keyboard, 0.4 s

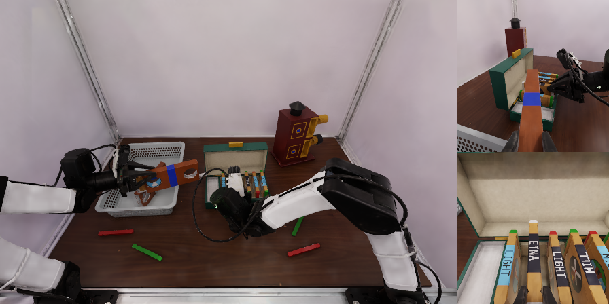R 16 576 502, -7 32 94, 100 1 7, 12. L -235 467 472, 93 7 35, 35 0 -93, 21. Camera 659, 0 63 77, 100 0 0

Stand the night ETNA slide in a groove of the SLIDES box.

R> f9 s3 i1 x12 L> x21
